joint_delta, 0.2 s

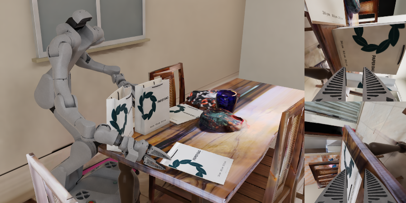R joints -41 -17 29 -69 95 -51 -20, 667 -372 40, 85 28 -45, -43 -14 -89, 49. L joints 107 15 -28 -123 -99 55 -15, 290 149 118, 70 -67 -24, 18 -17 97, 49. Camera 1080 -1658 845, -33 88 -34, 94 35 0

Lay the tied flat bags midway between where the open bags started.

R445509535432539478457501 L500500500500500500500501
